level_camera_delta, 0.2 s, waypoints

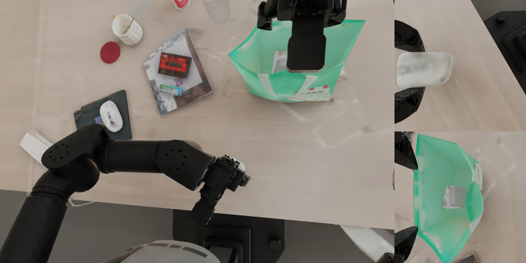R 64 548 263, 1 99 12, -100 0 8, 92. L -101 802 -52, -1 100 0, -86 0 51, 54. Camera 851, -26 96 9, 97 26 0

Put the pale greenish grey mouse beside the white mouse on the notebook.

R500500500500500500499 L494446504497502492459
